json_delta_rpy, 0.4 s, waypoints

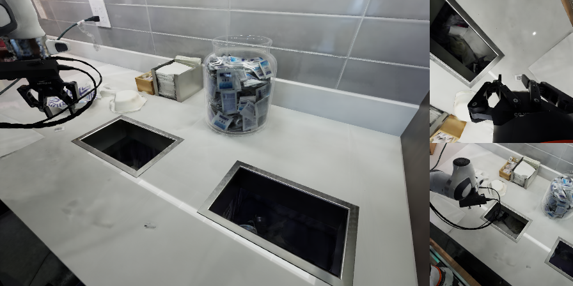R 429 130 64, -2 0 -100, -76 65 2, 60. Camera 245 -575 381, 64 46 -61, 58 -82 -1

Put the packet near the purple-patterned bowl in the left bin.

{"arm": {"position": {"x": -10.8, "y": 46.5, "z": -17.8}, "rotation": {"roll": 0.3, "pitch": -1.3, "yaw": 11.0}}}
